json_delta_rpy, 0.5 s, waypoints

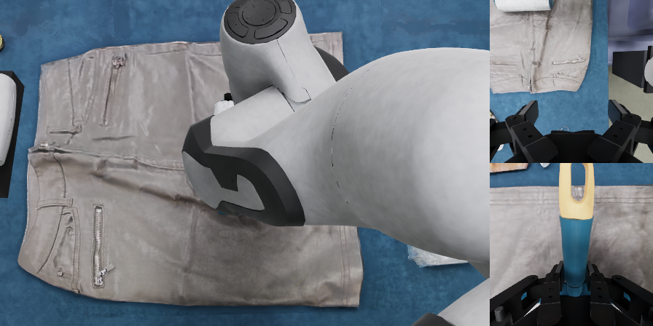R 469 -48 56, -2 -10 -99, -100 -1 2, 25. L 327 246 315, 0 -1 -100, -100 2 0, 85. Camera 152 0 869, 34 0 -94, -1 -100 0

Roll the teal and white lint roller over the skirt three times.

{"right": {"position": {"x": 3.5, "y": -81.8, "z": -4.8}, "rotation": {"roll": 0.1, "pitch": -1.1, "yaw": 1.1}, "grip": 0.00}}
